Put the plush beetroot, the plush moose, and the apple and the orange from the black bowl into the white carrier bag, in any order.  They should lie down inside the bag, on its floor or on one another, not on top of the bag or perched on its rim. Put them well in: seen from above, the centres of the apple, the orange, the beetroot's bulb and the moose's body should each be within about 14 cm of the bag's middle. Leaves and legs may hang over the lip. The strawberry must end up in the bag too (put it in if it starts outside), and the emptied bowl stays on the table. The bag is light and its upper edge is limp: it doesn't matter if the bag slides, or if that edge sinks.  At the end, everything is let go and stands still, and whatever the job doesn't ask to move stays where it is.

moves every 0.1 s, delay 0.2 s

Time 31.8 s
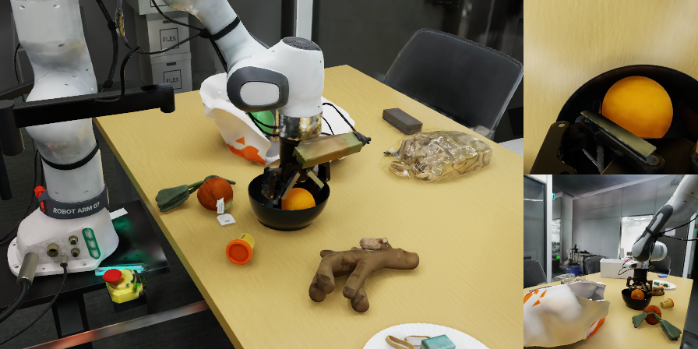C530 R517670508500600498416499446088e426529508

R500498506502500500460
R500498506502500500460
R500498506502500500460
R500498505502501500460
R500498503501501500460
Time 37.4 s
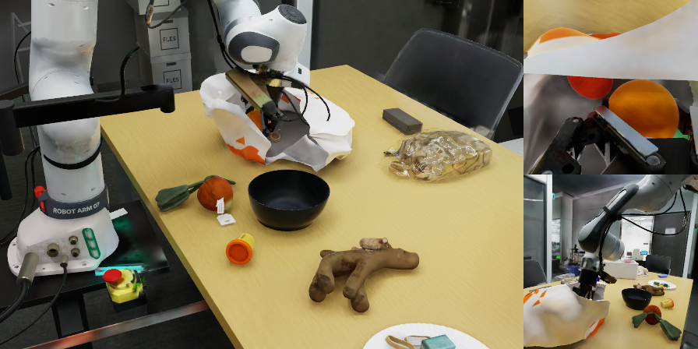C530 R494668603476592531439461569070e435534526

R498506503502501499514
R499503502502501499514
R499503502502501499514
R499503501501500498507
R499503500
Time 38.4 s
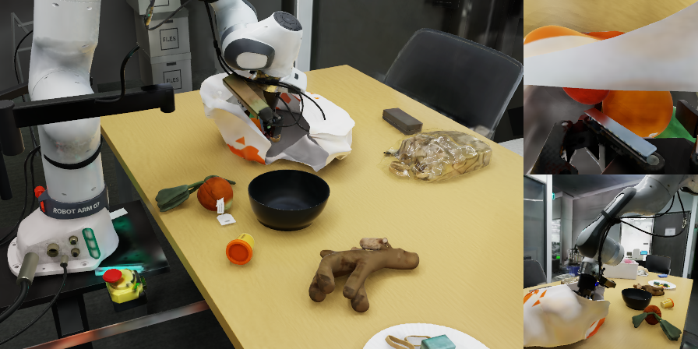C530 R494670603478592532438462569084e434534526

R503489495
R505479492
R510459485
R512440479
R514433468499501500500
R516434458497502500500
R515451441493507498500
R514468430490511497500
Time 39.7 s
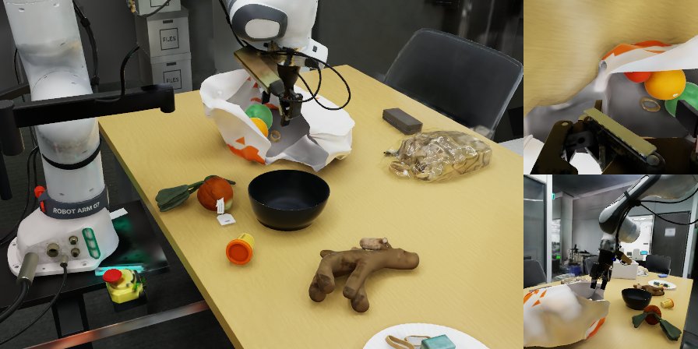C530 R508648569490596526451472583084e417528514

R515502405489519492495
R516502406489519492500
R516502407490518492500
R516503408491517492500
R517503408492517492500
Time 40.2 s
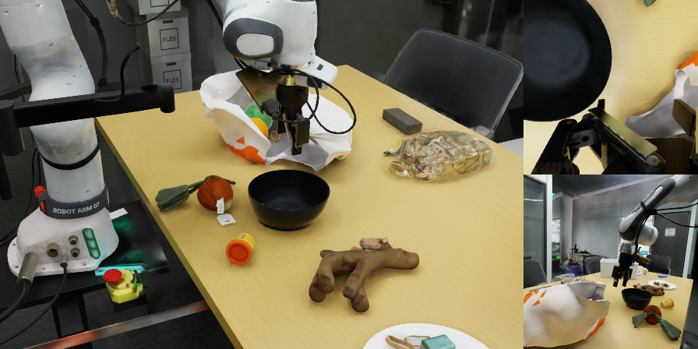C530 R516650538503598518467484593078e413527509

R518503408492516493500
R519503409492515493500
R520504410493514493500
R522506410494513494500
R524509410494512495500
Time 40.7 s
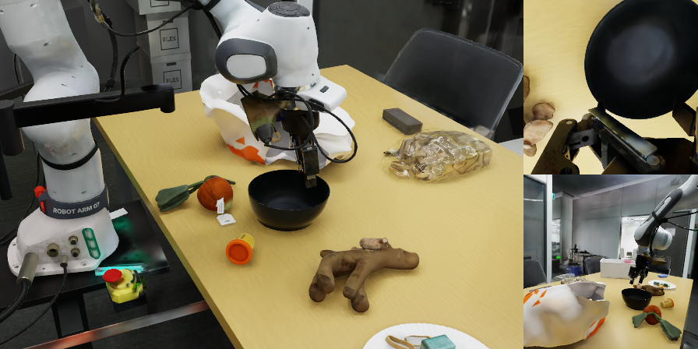C530 R523651505516598509485493599078e413527506

R526510409495511496500
R528509414495509496495
R528509421496508497495
R522507447497505498500
R516506470498502499500
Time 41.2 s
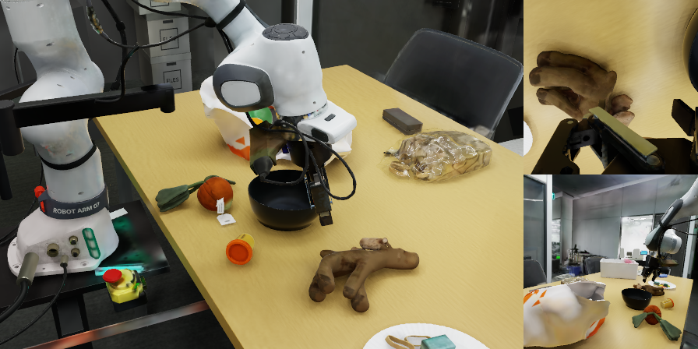C530 R531653471525597501501499600073e420528503

R512504488
R508501496
R506500497
R506499498
R505500498
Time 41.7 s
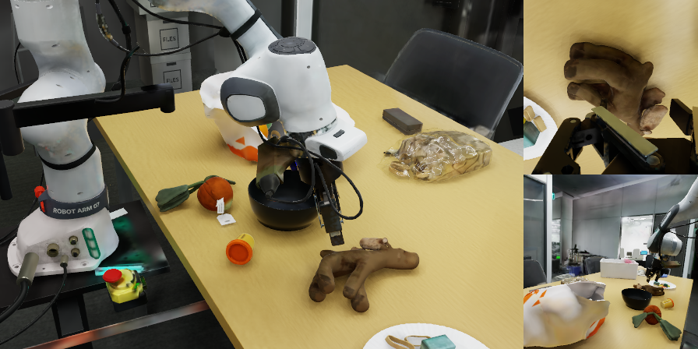C530 R533654467526596500502500600073e425529501

R503501498
R501502498
R499501498
R498500499
hold
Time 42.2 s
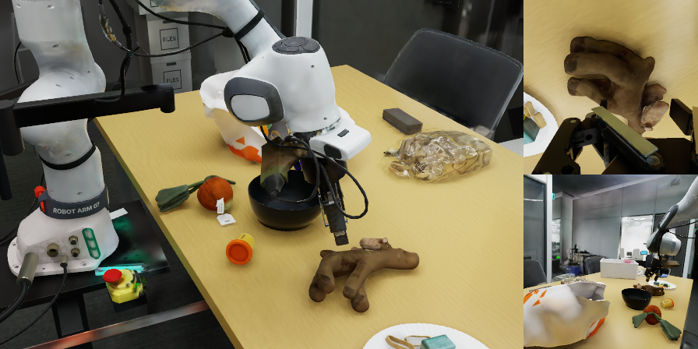C530 R535655466526596499502500600073e426529501

R498499501
R499499501
R499499501
R498499501
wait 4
R499512500500498500500
R499525500500496500500
R501537500500496500500
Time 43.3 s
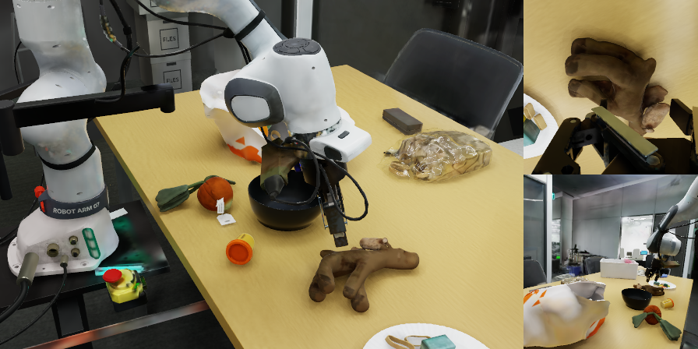C530 R534655466526597500501500600073e428530501

R505544499
R508543498
R510539497
R511531496
R510526496
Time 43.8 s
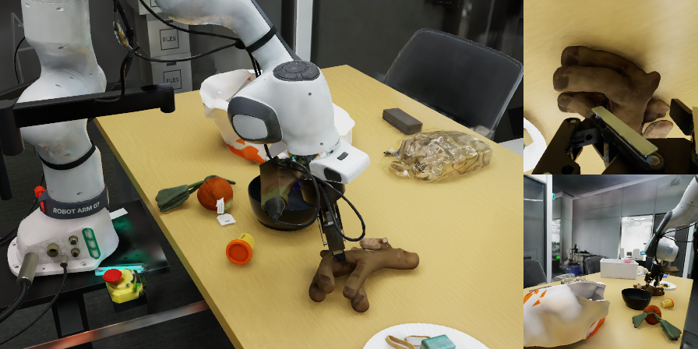C530 R534666467525597502497498600073e434532501

R508523495
R508519495
R507513494
R506509495
R504508495498500499460
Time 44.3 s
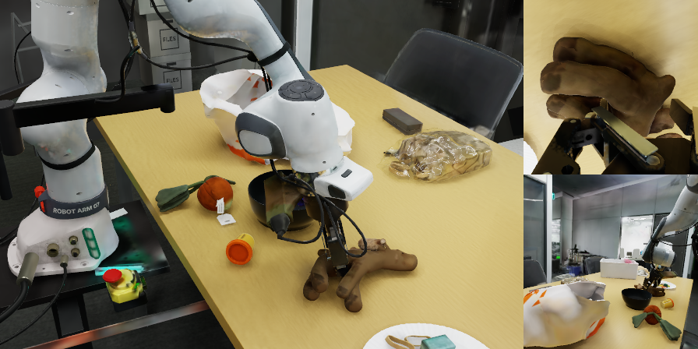C530 R536672467525597503497498600073e440535500

R504507495498501499460
R503507496498501499460
R502508498498501500460
R501509498498500500460
R500509498499501501460
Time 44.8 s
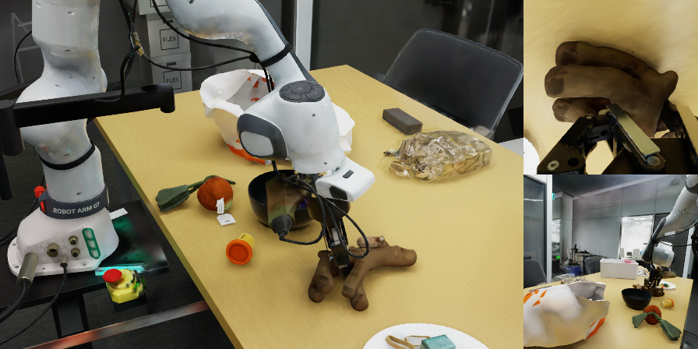C530 R537672467526597502497499600047e441535500

R497498498499501501460
R494488498499501501460
R488467498
R482446498
R477426500
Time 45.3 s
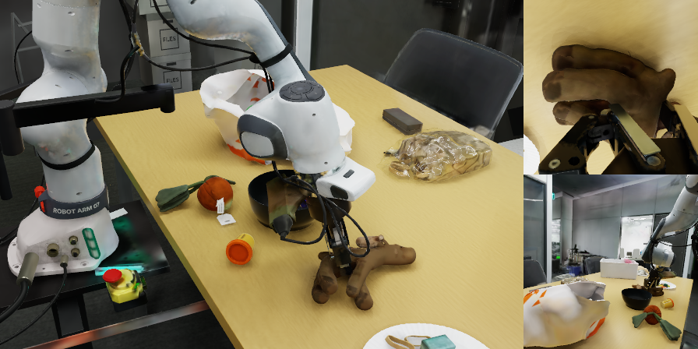C530 R537671466526597501497500600047e438534500

R473413504
R474430507
R476453508
R480477508
R484492505
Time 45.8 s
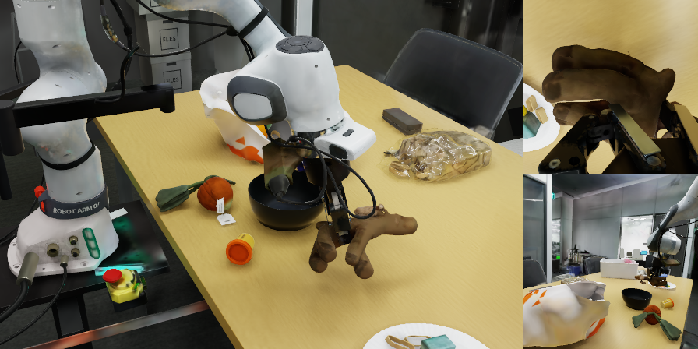C530 R534649465527596501497500600047e424529501

R487497504
R491495503
R495493503
R498492502
R499494501
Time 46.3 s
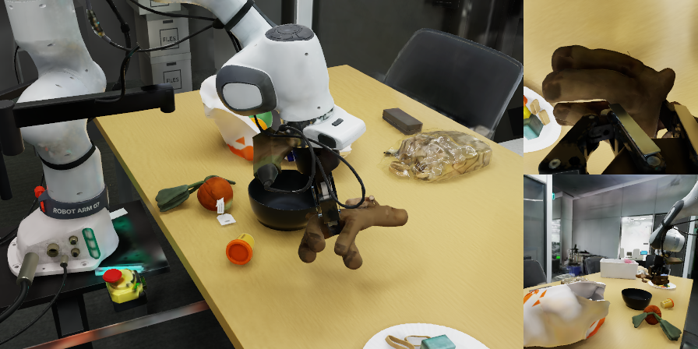C530 R530649466525597500498500600046e419528502

R500498500
hold
R501502500
R502502499
R502502499
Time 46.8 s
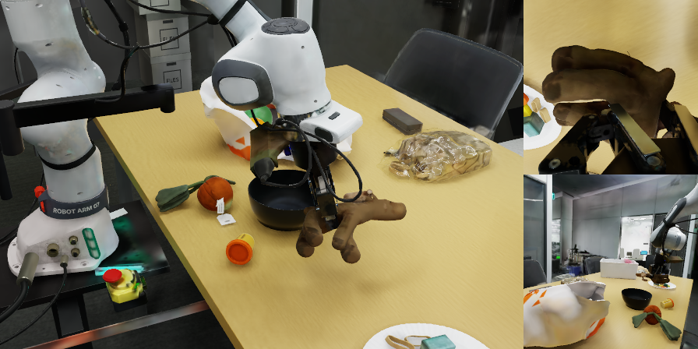C530 R530647466526597501498500600046e416528502

R502502499
R502502499
R502502499
R502502499
R502502499
R493498516498496504490
R485493534496493507490
R473486559495489511490
R464478577494486513490
R456473585494485515490
R451471586494484515490
R449471583494484516490
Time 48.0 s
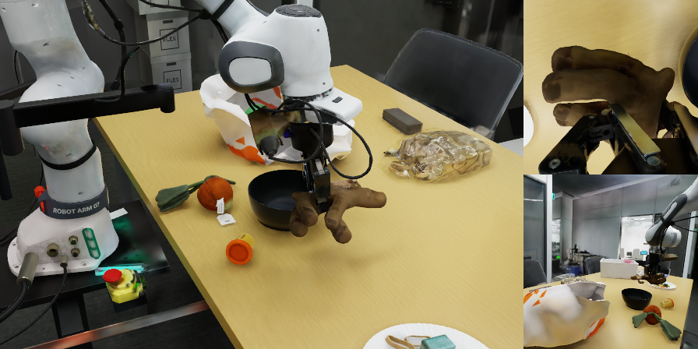C530 R523645486511599497483505598046e412527505

R450473581494484516490
R451475580495484517490
R454475579496484517490
R457475581497484518490
R459475584499485518490
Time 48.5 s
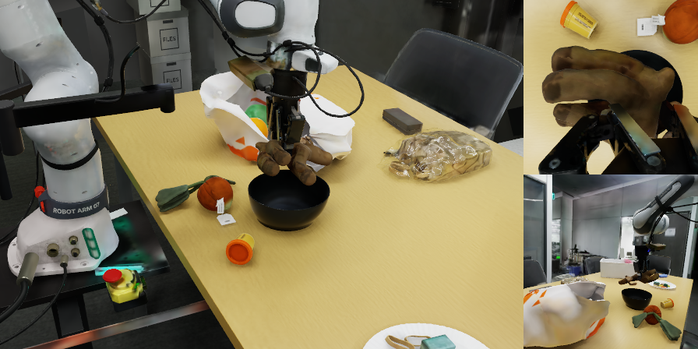C530 R503636521488599489458505591046e402527508

R466481589500487518490
R474489594501488517490
R490503596502491515490
R504515597502494513490
R517525591503498505490
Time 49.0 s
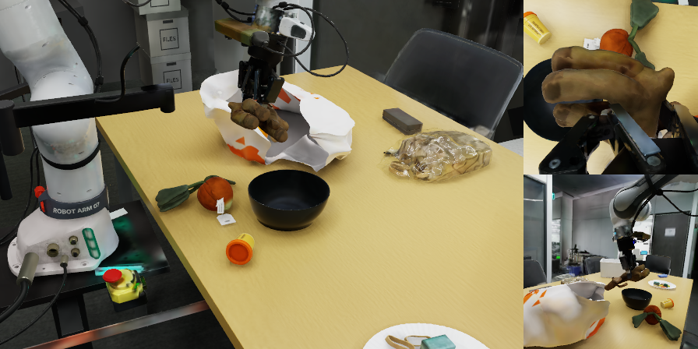C530 R492631552475595483442500582046e409527513

R525532585505500498490
R527533573509500485490
R526531562512500474490
R521526546513500468490
R514522532513500465490
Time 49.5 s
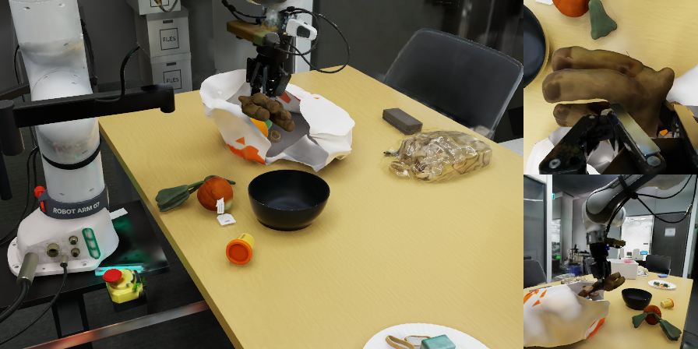C530 R501643581489599491441501580046e421529519

R509521521512500468490
R506520514511500471490
R505520509510500477490
R506521507509500482490
R508520505508501488490
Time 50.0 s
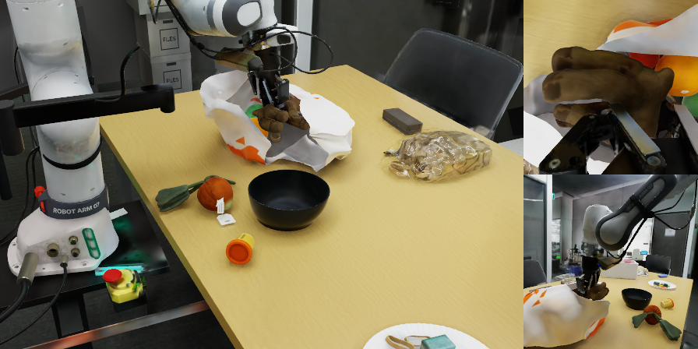C530 R507652591524597504442511581046e419529520

R510521505507501491490
R511520506506501494490
R510520507506501496490
R509519508506501497490
R510516508505501498490
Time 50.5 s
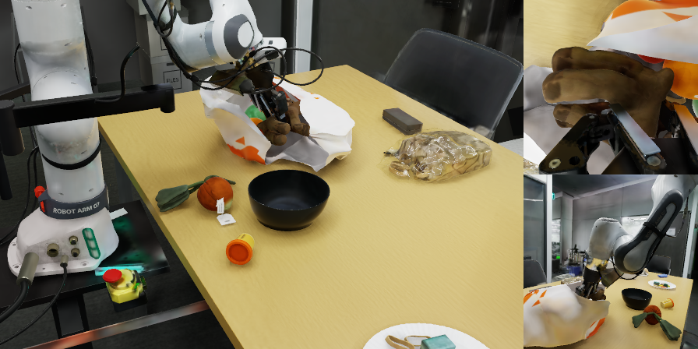C530 R509659592536593510444513582046e424530521

R509510507504501498490
R509505506503500499490
R507501505503500499540
R506498504502500500540
R505498503502500500540
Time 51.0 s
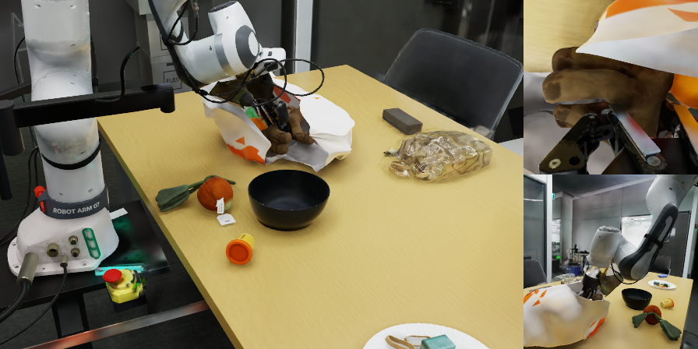C530 R511664593538592512444512582050e429531522

R504498503502500500533
R503499502502500500524
R502500501501500500515
R500501501500500500505
hold
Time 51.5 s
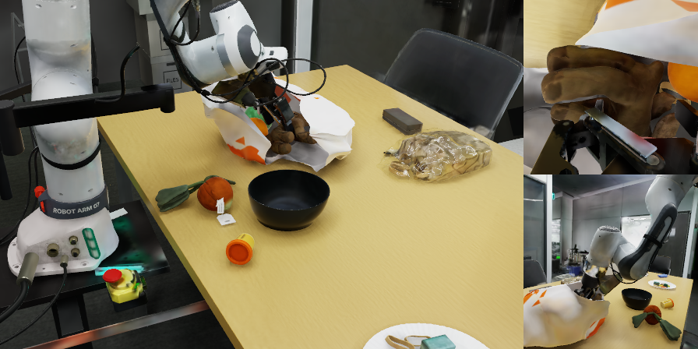C530 R512663594539591514445511583088e430531522

R499501501
hold
hold
hold
hold
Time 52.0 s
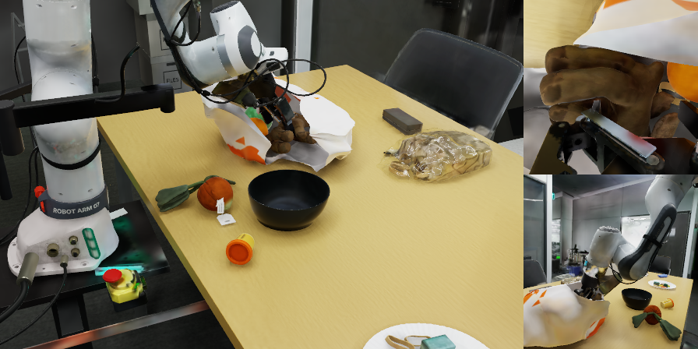C530 R512663594538591514444511582088e430531522

R496489498
R491479496
R482462490500502501500
R474447481500504502500
R465447463501511504500
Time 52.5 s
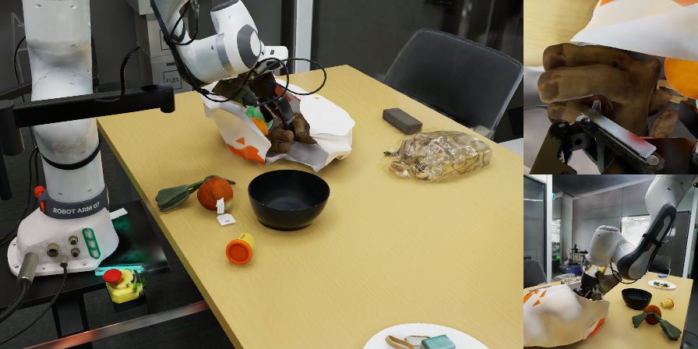C530 R512661596537591515445509583088e426531520

R457452449502518507500
R452468431505529512500
R450482418507537516500
R449494411507542518500
R448501411508545519500
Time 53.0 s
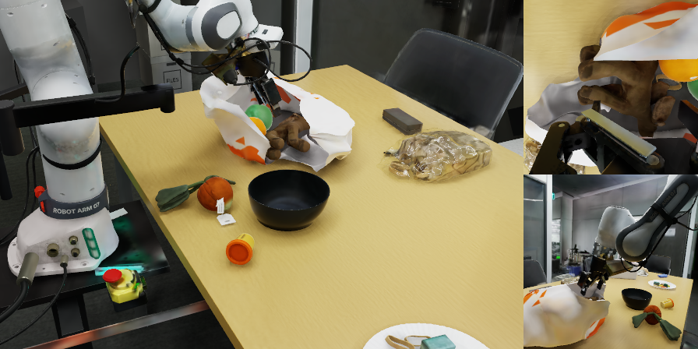C530 R503647581530595510469500595088e405527513

R446507414507545517500
R447509416506545516500
R448513416504543515500
R448515417503542514500
R451516425502538512500
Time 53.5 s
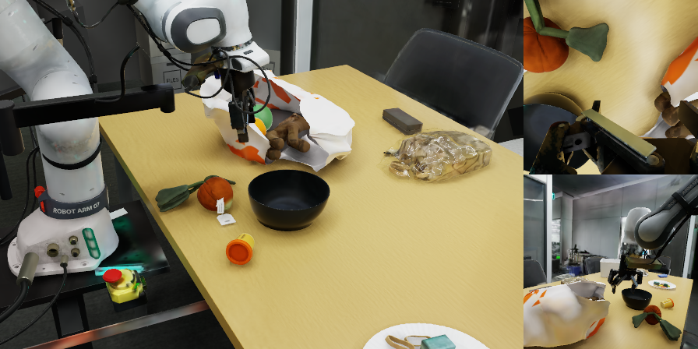C530 R487651545510599500530497595088e385530505

R454516433502534510500
R466511459503523506500
R476506480503514503500
R484502496503507501500
R487500503503503501500
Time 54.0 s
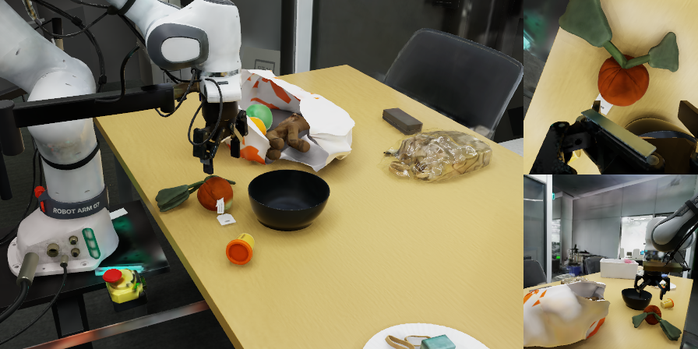C530 R477655524501600497560502580088e374533505

R489500504503502501500
R489501504503501502500
R491501504503501501500
R494500504
R496500504
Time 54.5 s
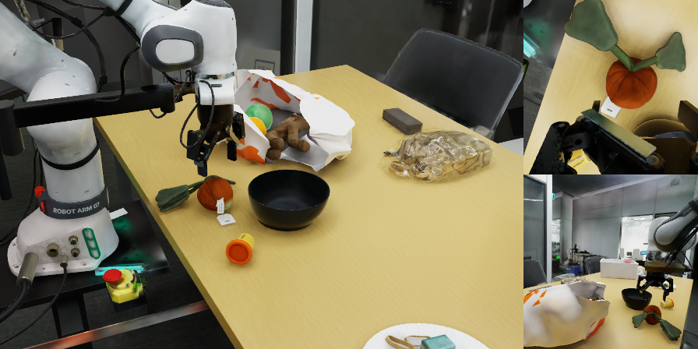C530 R475655524500600498562502579088e371535505

R498500503
R499500503
hold
hold
hold
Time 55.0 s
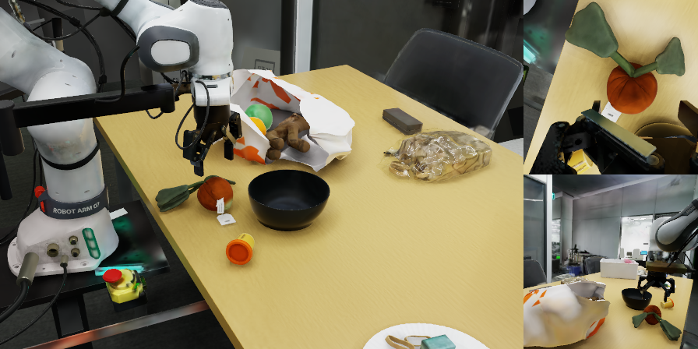C530 R474655525500600500562500578088e369536504

hold
hold
R501514500
R500527500
R501539500
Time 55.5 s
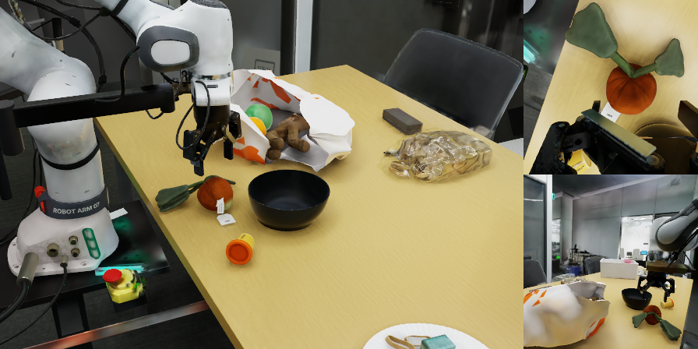C530 R474656525500600500562500579088e372534505

R501546500
R502543500
R504539498
R503533495e525502583
R504526493e519505568
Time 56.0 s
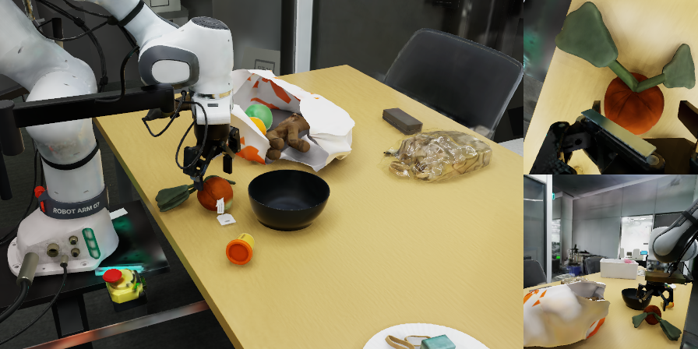C530 R473669527498600502562500579088e380532514

R505517492498499498500e513505546
R506509493
R507503495499500498460
R507501497499500498460
R507500497499500498460
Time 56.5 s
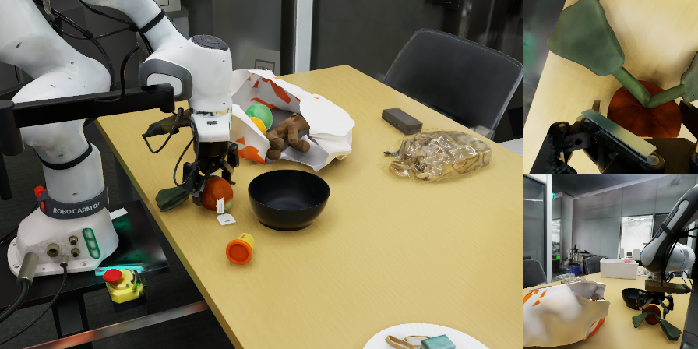C530 R472674526498600501561500579079e384532528

R507500496498500499460
R505500496498500499460e505499502
R503501497499500499460e504499499
R502492498499500500460
R500483498
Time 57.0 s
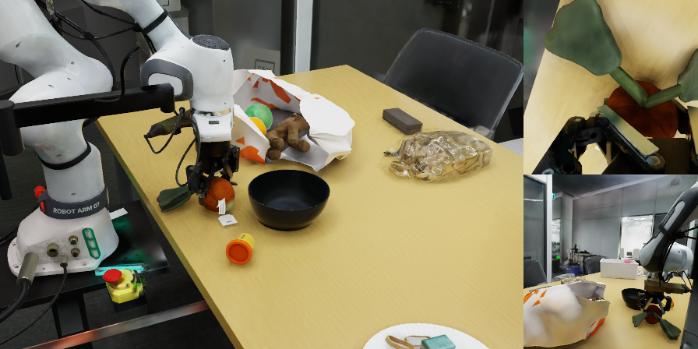C530 R474673525500600500561500579067e383533530

R500463499
R499445499
R499430497
R498423496
R496442496
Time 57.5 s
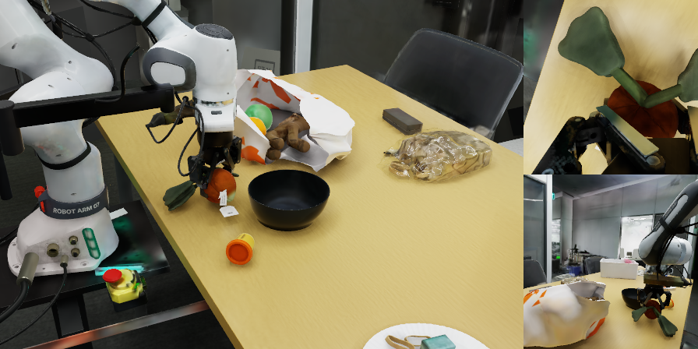C530 R475663526498600502561500579067e375537532

R494463496
R492483496
R492493496
R492497497
R493498497
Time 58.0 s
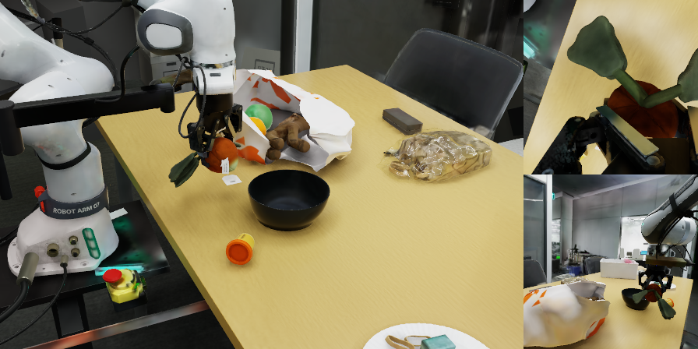C530 R476649525501600500561499580067e362545535

R494498499
R496498500
R498498502
R499498503
R500499502
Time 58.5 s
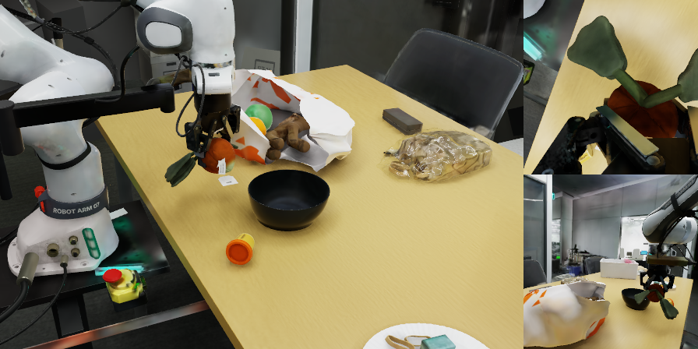C530 R474649524499600500561501579067e361545534

hold
hold
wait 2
R506498516503490497490
R512494533506480494490
R521490557509467490490
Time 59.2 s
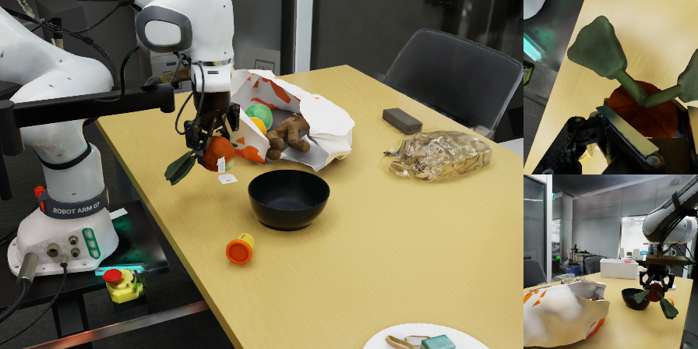C530 R474648526500600500559500581067e360545531

R528487576512458486490
R532486586513452483490
R534487590512449482490
R534489589510447480490
R535490589509446478490
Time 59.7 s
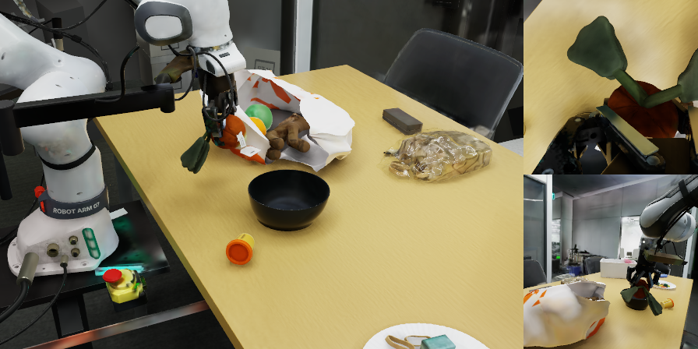C530 R482643548515598512514486598067e361542522

R535492588506446475490
R535493588504446473490
R535502581502452474490
R535510575501458475490
R535525561500471482490
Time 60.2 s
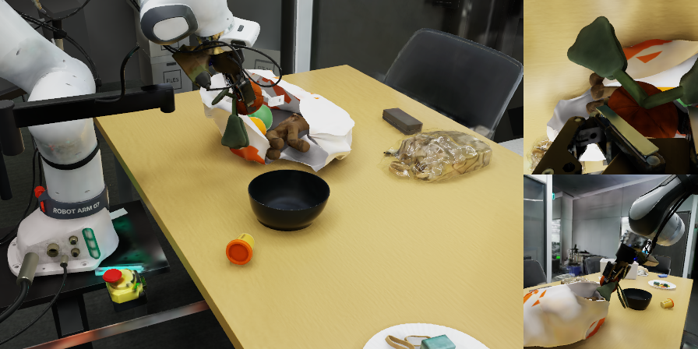C530 R492636582533588535440491579067e380532513

R534537549500481488490
R532544536499490494490
R531546527499495497490
R528542521499498498490
R525537518
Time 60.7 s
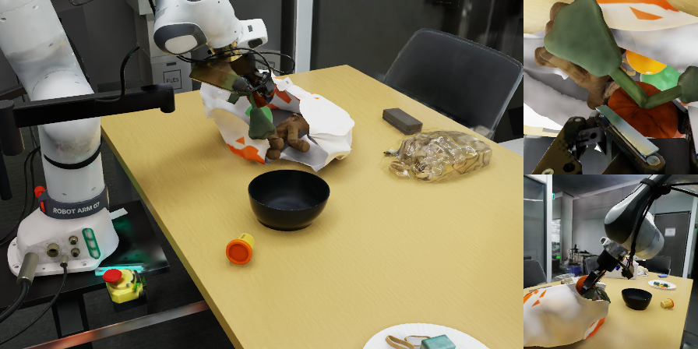C530 R499644597535583544423498564067e403528516

R522532515
R520528513498501498490
R517525510498501498490
R515523508497501498490
R512518504497501498490
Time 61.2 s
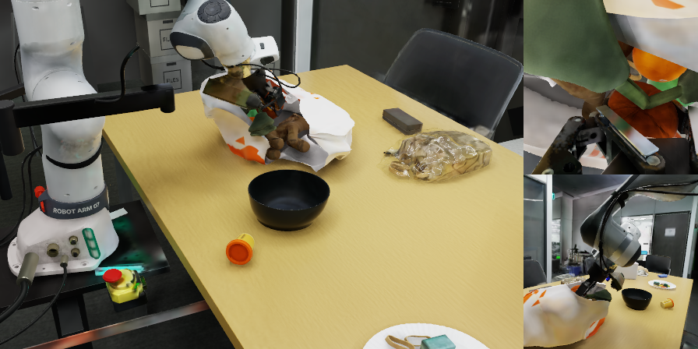C530 R505655603534582545423497563067e421530525

R509513502497501498490
R506509499497501498521
R504507497497502498521
R503506496497502498521
R503506496497502498513
